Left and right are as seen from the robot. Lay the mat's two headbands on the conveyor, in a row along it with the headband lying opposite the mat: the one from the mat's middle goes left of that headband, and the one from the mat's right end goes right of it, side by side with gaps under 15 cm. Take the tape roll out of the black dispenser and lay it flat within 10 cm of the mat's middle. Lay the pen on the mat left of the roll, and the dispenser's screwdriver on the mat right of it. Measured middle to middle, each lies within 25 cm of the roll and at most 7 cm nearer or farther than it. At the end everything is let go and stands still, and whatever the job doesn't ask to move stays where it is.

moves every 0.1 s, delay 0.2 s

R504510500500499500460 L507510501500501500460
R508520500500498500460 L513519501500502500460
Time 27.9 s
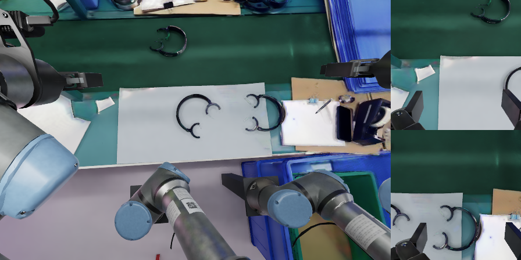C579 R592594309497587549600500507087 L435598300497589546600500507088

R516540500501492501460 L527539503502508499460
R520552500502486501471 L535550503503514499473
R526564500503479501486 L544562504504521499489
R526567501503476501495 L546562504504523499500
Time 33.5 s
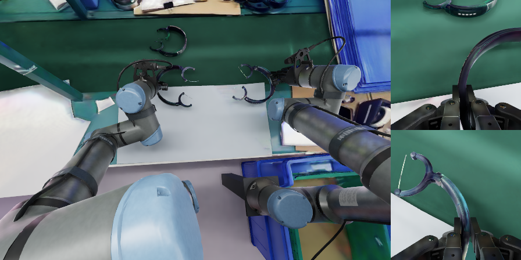C579 R590677352470582549585500552013 L461677340501582557600500498010

R473501555500519500490 L450500530500458500491
R472501555500519500490 L450501529500458500491
R473501555500519500490 L451501530500458500491
R473501554500519500490 L451502529500458500491
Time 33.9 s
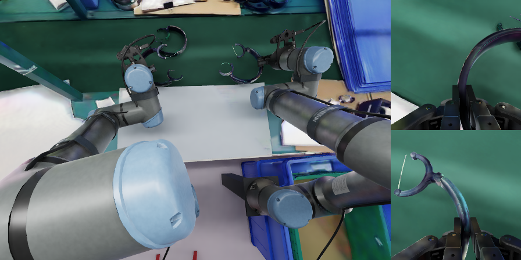C579 R581677372483582555595500530013 L443677351472582550587500549010

R473500554500515500490 L451501529500458500491
R472501554500511500490 L450501528500458500491
R475502548500505500490 L446501532500464500491
R478504542 L441502536500471500491
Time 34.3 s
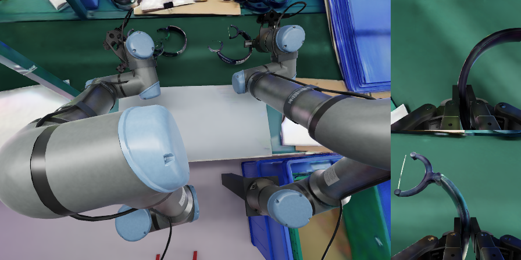C579 R570677394495582558600500508013 L423677363448582526544500590010

R485514528 L444505534500484500491
R489524520 L452507529500493500491
R494532509 L470523517
R497532505 L483537511
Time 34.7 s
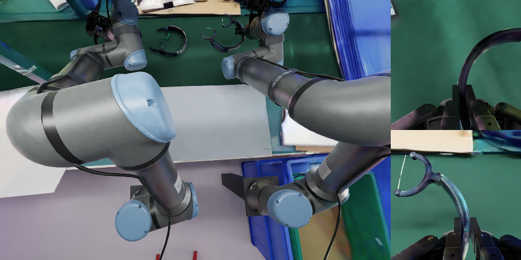C579 R564681405497582557600500506013 L403678375444582512520500598010

R499527501 L495542502
R500523500 L498535500
R499515500 L500523499
R499512499 L500518499
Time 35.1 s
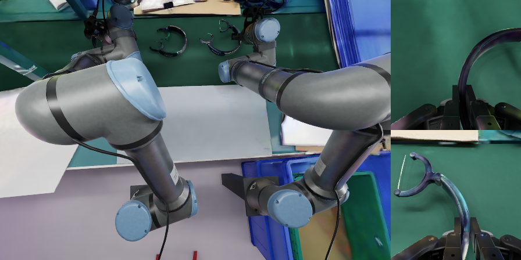C579 R563689407497582558600500506013 L399688378444582512520499598010

R500507499500500500527 L500510500500500500531
R500505499500500500527 L500506499500500500531
R500503500500500500527 L500503499499500500531
R500502500500500500517 L500502499499500500518
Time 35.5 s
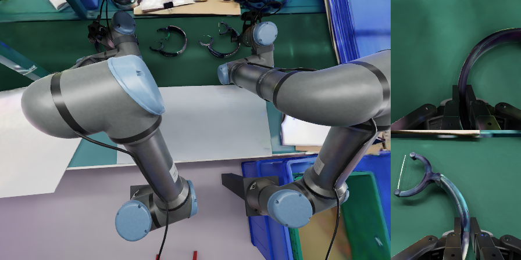C579 R563693407497582558600500506018 L399693378444582512520499598016

R500502500500500500505 L500502499499500500505
hold
hold
hold
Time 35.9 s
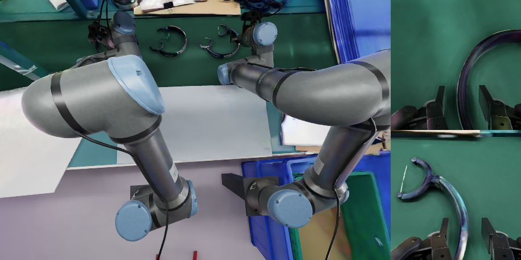C579 R563693407497582558600500506040 L399694378443582511520500598041

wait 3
R500489496 L502494500
R500479493 L504487499
R506460482500500500510 L509474498
R512450474500500500510 L512464497
R528453460499501500510 L518458487501501500540
R541465453498502501500 L521457479501501500540
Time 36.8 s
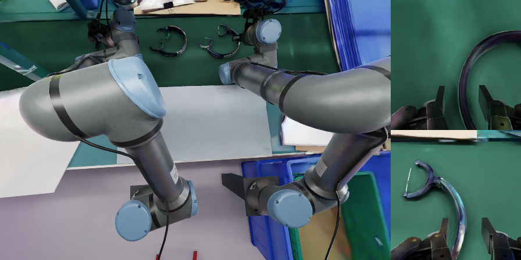C579 R565685403497582557600500506045 L401689377444582511520501598041

R551478447496504501500 L525464466501505500540
R553481446496504501500 L526472461500508500532
R553484446496504500500 L526479455499513499519
R554485445496504500500 L526480455499516499506
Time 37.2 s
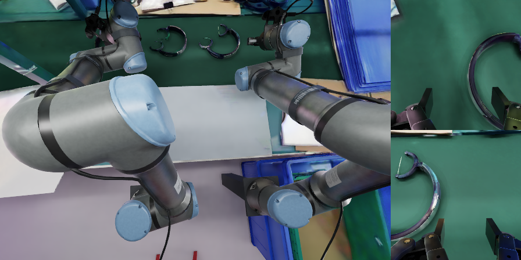C579 R579673386498584555600501503050 L408676368444582513523500597075

R553485446496505500500 L526482454499518498500
R554485446495505500500 L526482453499519499500
R554485446496504500500 L525480454499519498500
R554485446496504500500 L524478454499520499500
